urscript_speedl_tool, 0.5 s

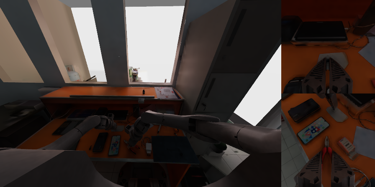R -81 705 406, -27 94 20, 57 -1 82, 42. L -264 702 587, 1 82 57, 100 -1 0, 12. Base. Camera 735, 0 46 89, 100 0 0

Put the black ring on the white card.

speedl(in_tool([0.005, -0.001, 0.004, 0.00, 0.01, 0.00]), a=5) # right
rq_move(255) # right
speedl(in_tool([0.001, -0.006, 0.003, 0.01, 0.00, 0.00]), a=5) # left
rq_move(239) # left
set_base([0.000, 0.000, 0.000])
